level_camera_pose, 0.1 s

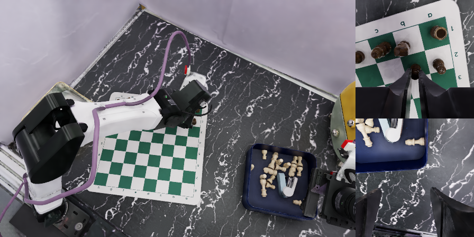R 321 611 45, 8 95 31, 97 0 -26, 69. L 14 734 327, 20 83 52, 93 2 -38, 10. Camera 768, -1 92 40, 100 1 0
R580653261508595531597500474069 L503683332520583552593502462010

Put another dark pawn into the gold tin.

R580653261508595531597500474070 L500674332521585549591502458000
